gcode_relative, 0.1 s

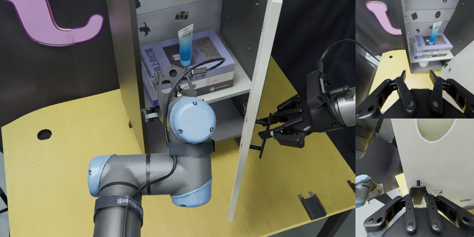R 300 -53 557, 41 71 -57, 87 -50 0, 33. L 441 134 542, 71 -6 -70, -8 -100 0, 70. Camera -190 322 1307, 60 -20 -77, -32 -95 0

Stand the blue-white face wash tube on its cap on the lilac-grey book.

T1 G91 G1 X2.9 Y4.6 Z0.0 A0.1 B0.2 C-1.2 S0.0
T2 G91 G1 X-2.2 Y4.4 Z-0.1 A-0.1 B0.4 C0.1 S70.3
